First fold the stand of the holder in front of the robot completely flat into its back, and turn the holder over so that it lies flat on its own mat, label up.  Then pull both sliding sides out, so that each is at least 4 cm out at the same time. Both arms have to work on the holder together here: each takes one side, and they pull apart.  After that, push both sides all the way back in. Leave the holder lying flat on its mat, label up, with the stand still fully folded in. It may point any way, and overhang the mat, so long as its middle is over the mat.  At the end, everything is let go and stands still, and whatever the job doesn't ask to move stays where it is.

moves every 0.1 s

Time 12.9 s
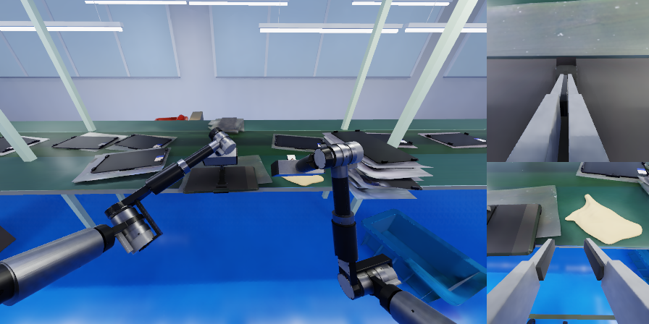C531 R545598390495567574600500506035e576626302 L475620428496585553600500508000e421587326 E500532

Le494499501
hold
hold
hold
L500490494503500500540
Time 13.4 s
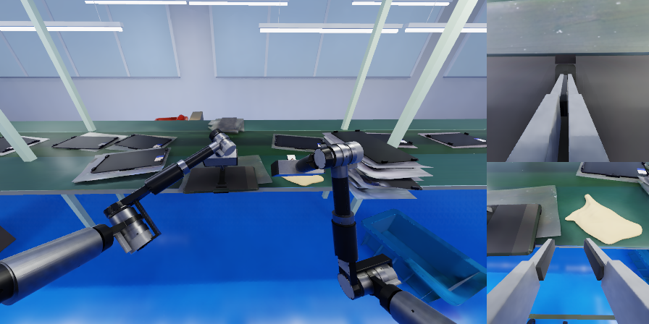C531 R545598390495567574600500506035e576626302 L475619427496584555600500508022e419589326 E500532

L501481488505500500540
L503473474511497495518
L502471462517492491500
L504485453520486483500
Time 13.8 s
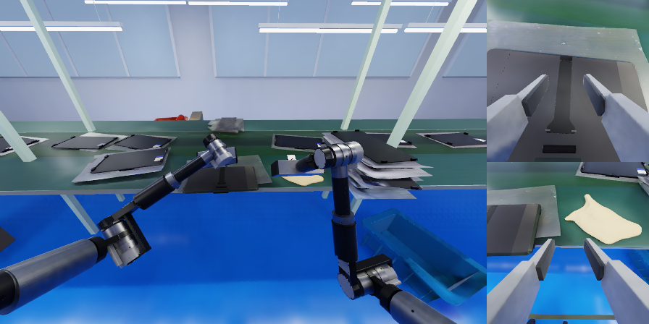C531 R545598390495567574600500506035e576626302 L476608415498571570598486517040e413600322 E500532

L504497447521481476500
L504504445521480474500
L506505445521480473500
L506514454519484471500e513566438
